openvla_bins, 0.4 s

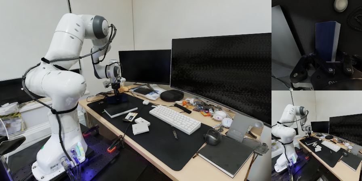R -163 87 1180, 4 95 32, -31 -29 91, 68. Camera 489, -4 -94 -33

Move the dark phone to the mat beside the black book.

128 128 128 128 128 128 151
